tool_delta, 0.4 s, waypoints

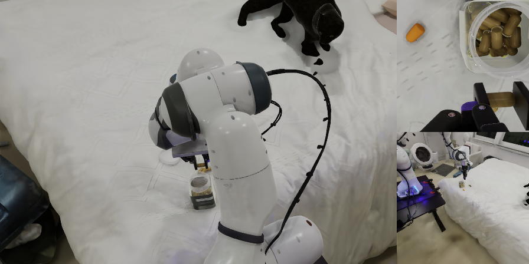R 9 1322 1295, 15 99 4, -99 15 -2, 26. Camera 1454, 0 68 74, 100 0 0

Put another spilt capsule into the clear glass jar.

R527505485501495518474
